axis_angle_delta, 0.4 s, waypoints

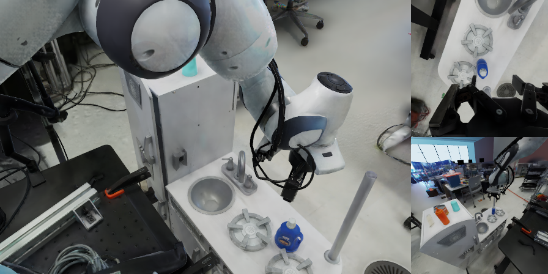R 678 -21 238, 0 8 -100, 88 47 4, 73. Camera 190 -365 924, 40 62 -67, 84 -54 0

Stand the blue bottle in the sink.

position: -0.1 -2.0 -7.0; rotation: -0.92 -0.23 0.32 10.0; gripper: 7.4
